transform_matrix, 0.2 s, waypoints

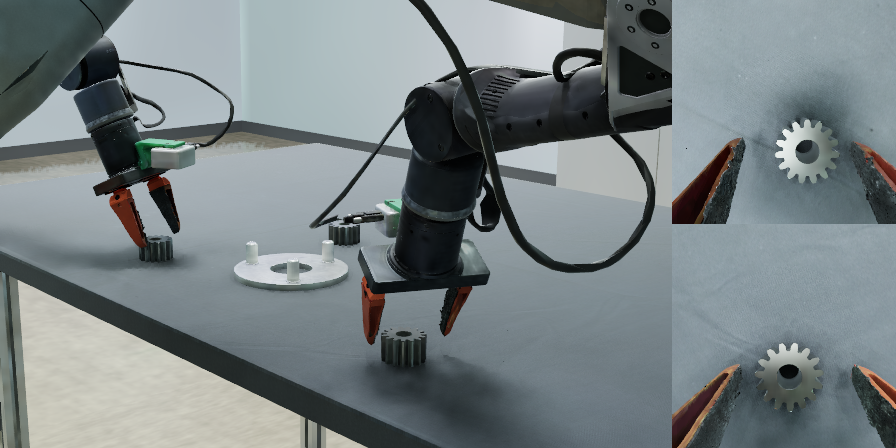R 191 -253 32, 19 37 -91, 89 -45 0, 67. L 221 222 33, 18 -38 -91, -91 -41 -1, 67. Camera -485 -890 353, 66 72 -23, 74 -67 0
right matrix: 0.406 0.894 0.190 0.191 0.813 -0.449 0.370 -0.253 0.416 0.004 -0.909 0.032; gripper: 0.067
left matrix: 0.366 -0.913 0.181 0.221 -0.830 -0.408 -0.379 0.222 0.420 -0.011 -0.907 0.033; gripper: 0.067

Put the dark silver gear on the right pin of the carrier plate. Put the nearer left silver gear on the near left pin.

right matrix: 0.405 0.896 0.180 0.189 0.813 -0.444 0.377 -0.249 0.418 -0.006 -0.909 0.020; gripper: 0.066
left matrix: 0.368 -0.914 0.169 0.218 -0.829 -0.405 -0.385 0.219 0.421 0.001 -0.907 0.018; gripper: 0.066
